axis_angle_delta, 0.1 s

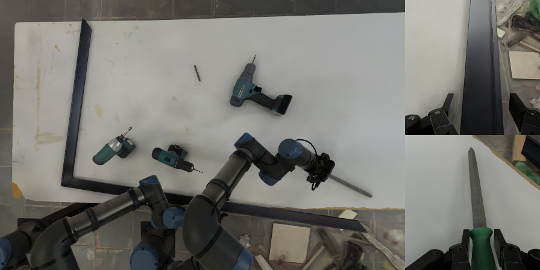R 321 -1048 41, -39 -67 -63, -86 50 -1, 29. L 164 -622 17, -6 -67 -74, -100 8 0, 64. Camera 483 -608 1199, 0 8 -100, 0 -100 -8

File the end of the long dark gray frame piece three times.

right position: 0.0 0.0 -1.6; rotation: 0.05 0.71 -0.71 0.4; gripper: 0.0
left position: 0.1 0.1 -0.2; gripper: 7.4
